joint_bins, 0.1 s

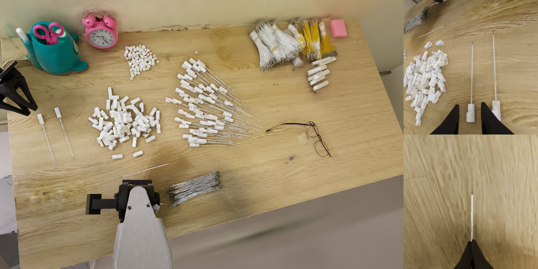R joints -37 -50 71 107 37 -6 77, 433 -165 26, 0 0 -100, 65 76 0, 0. L joints -19 34 -5 -111 -21 -28 61, 385 165 73, 18 -80 -57, -77 25 -59, 21. Camera 407 -173 776, 35 5 -94, 72 -65 24

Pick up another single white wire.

128 128 128 128 127 128 128 0 128 128 128 128 128 128 128 62
